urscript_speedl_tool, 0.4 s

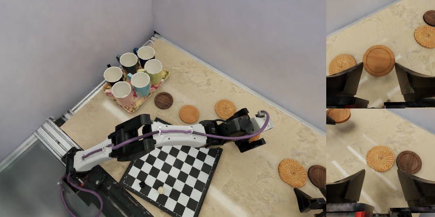R 521 698 -2, -4 40 92, 100 0 4, 88. L 331 690 213, 84 46 29, 32 1 -95, 87. Camera 762, -1 91 42, 100 1 0

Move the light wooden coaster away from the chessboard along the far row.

speedl(in_tool([0.000, 0.000, 0.000, 0.00, 0.00, 0.00]), a=5) # right
rq_move(0) # right
speedl(in_tool([-0.028, 0.017, 0.024, -0.04, -0.01, 0.02]), a=5) # left
rq_move(58) # left
